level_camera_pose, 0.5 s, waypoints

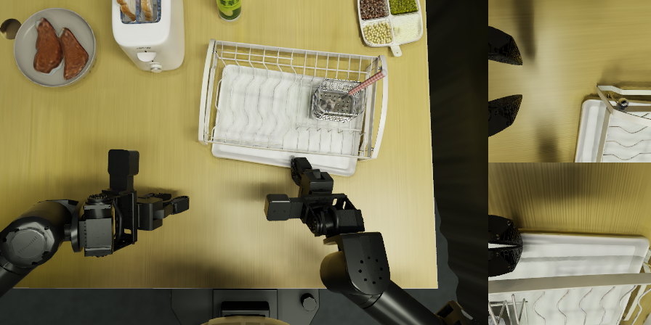R 126 845 68, -20 82 54, 10 -53 84, 0. L -162 791 -23, 33 93 18, 94 -32 -10, 41. Camera 866, 0 100 8, 100 0 0
R532711267480582554510447584000 L460698244533593518594468490041

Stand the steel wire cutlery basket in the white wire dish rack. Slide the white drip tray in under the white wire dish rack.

R531710267479582554510447584023 L460698244533593518594469490041
